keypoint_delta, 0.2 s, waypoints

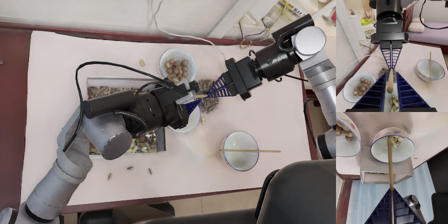R 329 671 237, -61 74 -28, 41 -1 -91, 5. L 267 613 209, 88 26 40, 41 0 -91, 22. Camera 862, 28 93 24, 96 -29 0

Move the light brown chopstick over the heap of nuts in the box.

R500500500502500495498500505 L502502501499501504503501496
